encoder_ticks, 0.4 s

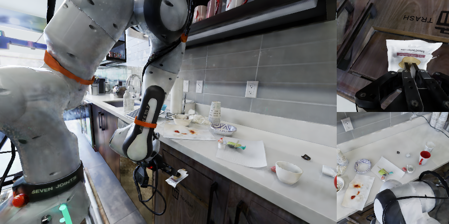R joints -32 37 33 -156 -149 110 141, 424 -21 -135, 72 -36 -59, 19 92 -33, 9. Camera 17 -424 289, 63 75 -21, 77 -64 3
1681,2467,2426,272,350,3305,3648,9

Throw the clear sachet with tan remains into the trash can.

1747,2618,2382,395,297,3214,3676,0
